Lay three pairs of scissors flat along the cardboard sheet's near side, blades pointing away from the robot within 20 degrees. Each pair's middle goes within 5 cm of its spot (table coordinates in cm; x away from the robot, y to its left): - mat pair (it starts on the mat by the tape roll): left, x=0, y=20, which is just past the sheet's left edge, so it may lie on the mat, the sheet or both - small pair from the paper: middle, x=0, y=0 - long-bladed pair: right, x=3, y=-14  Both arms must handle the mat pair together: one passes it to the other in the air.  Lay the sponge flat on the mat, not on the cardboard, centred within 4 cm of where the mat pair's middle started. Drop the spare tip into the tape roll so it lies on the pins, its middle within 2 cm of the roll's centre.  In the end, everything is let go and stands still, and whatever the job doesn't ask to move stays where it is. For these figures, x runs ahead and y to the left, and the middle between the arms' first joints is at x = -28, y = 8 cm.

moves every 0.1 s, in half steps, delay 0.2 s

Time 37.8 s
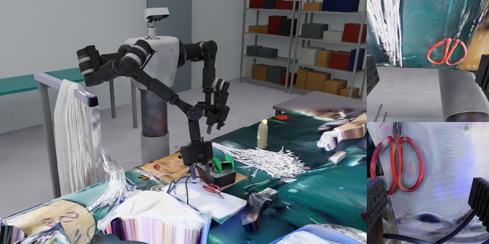C520 R521696608514596474415498447069e445570626 L542690737480596520430501428080e548675788

hold
hold
hold
R504514498499502501460
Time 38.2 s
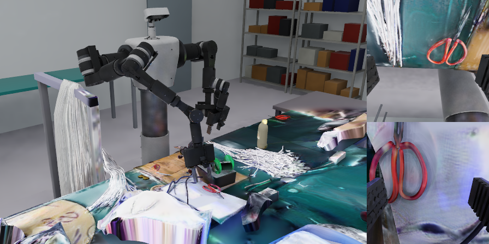C520 R521698608514595474415498447069e447572627 L542690737480596520430501428080e548675788

R510528495497502500460
R511538497499502499463
R508544497500502500482
R504538498500502500492
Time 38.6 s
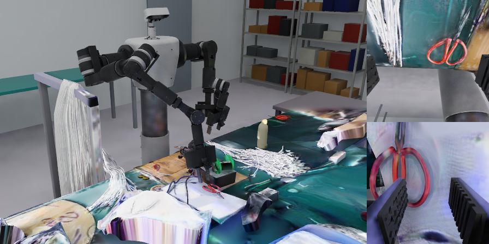C520 R523701607514595473415498447025e448575628 L542690737480596520430501428080e548675788

R500532500e515518513
R500518500e512506511
R499506499
hold
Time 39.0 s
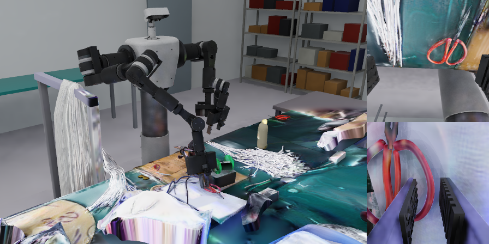C520 R524708607514595472414498448018e450580630 L542690737480596520430501428080e548675788

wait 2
R500502500
hold
R500502500
R500504500
R500504500
R500504500
hold
R500504500e508496509
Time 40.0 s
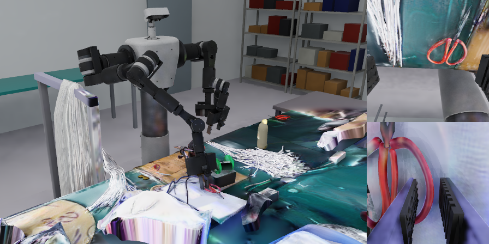C520 R524708607514595472414498448018e451580630 L542690737480596520430501428080e548675788

Re508496509
R500502500
R500504500
R500504500
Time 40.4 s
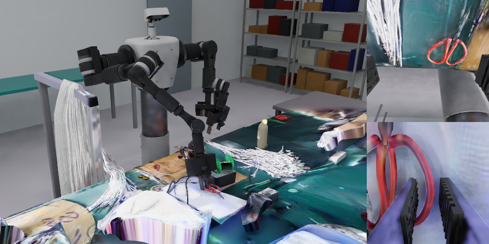C520 R524709607514595472414498448018e452580631 L542690737480596520430501428080e548675788

R500502500499500501482
R500500500500500500482
R500500500500500500491
R499500499500500500491
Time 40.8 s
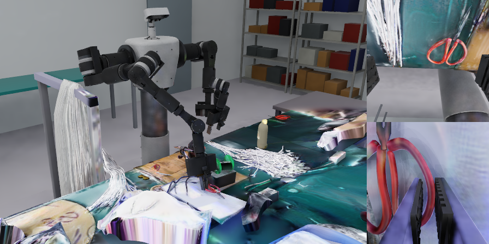C520 R524709606514595472415497448009e452580631 L542690737480596520430501428080e548675788

R500500500500500500491
R496480499
R493462499
R476438506
R460422512
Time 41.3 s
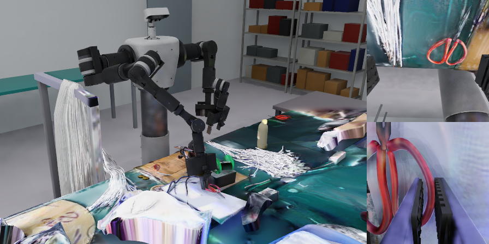C520 R523707607514595472415497448009e451575632 L542690737480596520430501428080e548675788

R427430531499504499491
R401448548499506499491
R386458561499504501491
R385462566499502504491
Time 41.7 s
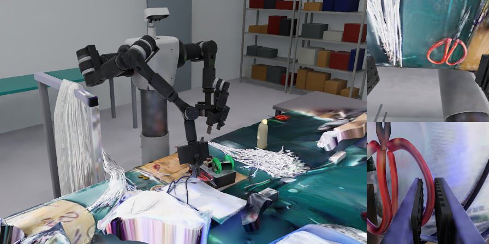C520 R509694614514595472413498451009e448558633 L542690737480596520430501428080e548675788

R391474582503498511491
R400484596508494515491
R420502611513488522491
R433516620516484527491e501520484
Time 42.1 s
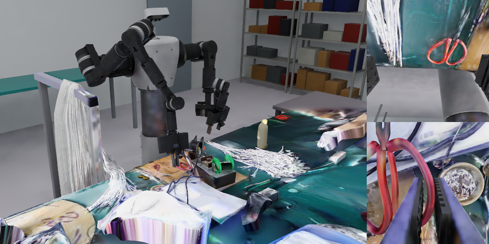C520 R486689630508596474413494451009e447543639 L542690737480596520430501428080e548675788

R445526628519482530491e507546471
R452532634523480531491
R462534635521480524491
R471538638521480516491
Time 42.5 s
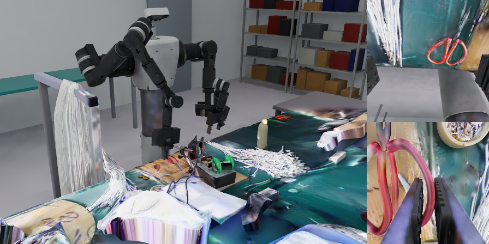C520 R473693656488598487423483439009e449547640 L542690737480596520430501428080e548675788

R483540635520480507491e537568506
R490542634518482500491e536570508
R499544615515492492491
R504546592509500487491
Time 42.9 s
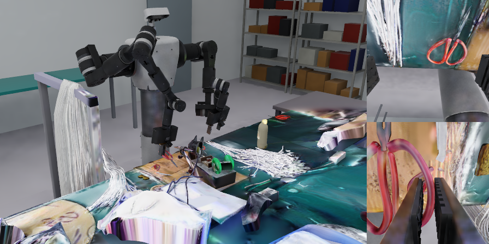C520 R471701683484599498432488427009e457558643 L542690737480596520430501428080e548675788

R506550578505504483491
R507552570503506481491e534554534
R501546547502502486491e514566499
R499540537505500488491
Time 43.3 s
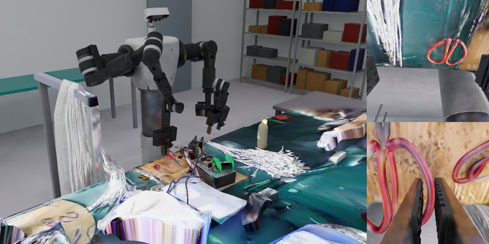C520 R473712699497600502429499430010e465567649 L542690737480596520430501428080e548675788

R499534516504500490491
R498532509502500491490e489552474
R497518506e487540472
R495506506
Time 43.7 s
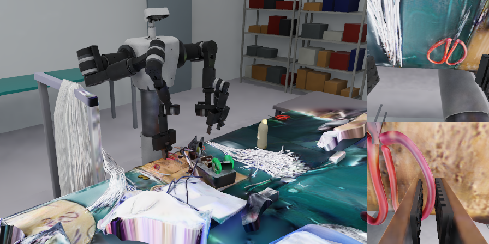C520 R474719704506600504429507430010e466576649 L542690737480596520430501428080e548675788

hold
hold
hold
R500500500500498500514
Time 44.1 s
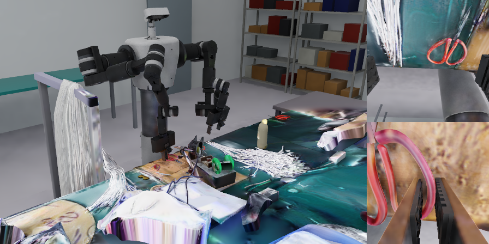C520 R474720704506600505429508430010e465580647 L542690737480596520430501428080e548675788

R500500500500498500510
hold
hold
hold
hold
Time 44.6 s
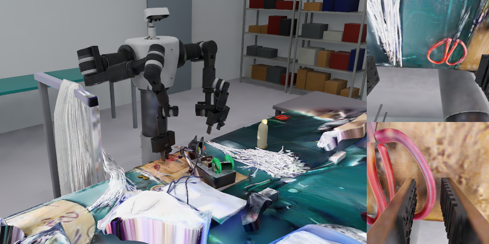C520 R474720704506600505429508430020e465579647 L542690737480596520430501428080e548675788

hold
R499484501499500504500
R497468500499500507500
R495440485497500519500e487450491
R490418472493498529500e478442480
R503406449496500526500
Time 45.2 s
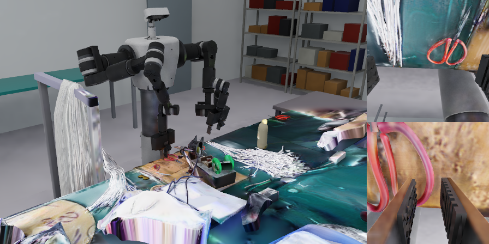C520 R469713705496600504430500429020e463575645 L542690737480596520430501428080e548675788

R512400433501504520500
R527414425507510507540
R541430427512512495540
R534452442509510492540e439464454
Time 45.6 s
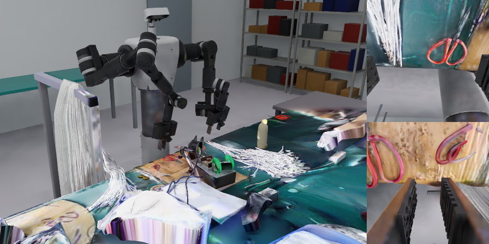C520 R471695693481598505430490429035e455564637 L542690737480596520430501428080e548675788

R522468461505508494524e464466481
R509486478501502499509
R503496494
hold
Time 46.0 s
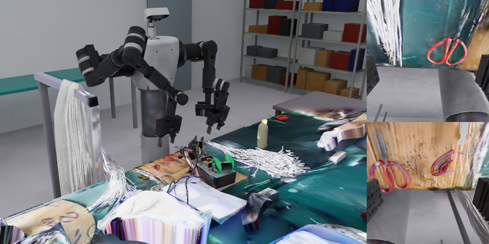C520 R476687684485598510427496432079e445559629 L542690737480596520430501428080e548675788

hold
hold
hold
hold
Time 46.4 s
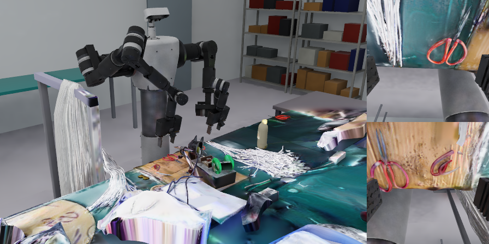C520 R476687684485598510427496432079e445559629 L542690737480596520430501428080e548675788

hold
hold
hold
hold
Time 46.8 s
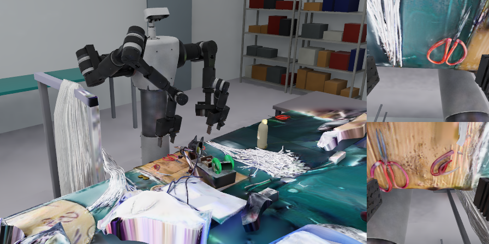C520 R476687684485598510427496432079e445559629 L542690737480596520430501428080e548675788

hold
hold
hold
hold
